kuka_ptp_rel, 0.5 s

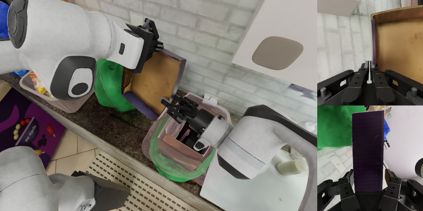R joints 35 -5 -9 -143 120 113 20, 434 95 363, 19 98 3, -86 15 49, 56. L joints -21 -37 7 -150 5 170 41, 506 183 497, 80 -24 -54, -54 11 -84, 3. Camera 158 -13 793, 46 25 -85, 49 -87 1

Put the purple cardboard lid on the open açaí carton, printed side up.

R: GRIP(15.4)
L: PTP_REL {A1 -0.14, A2 -0.01, A3 0.13, A4 0.00, A5 0.01, A6 0.00, A7 0.08}
L: GRIP(34.0)
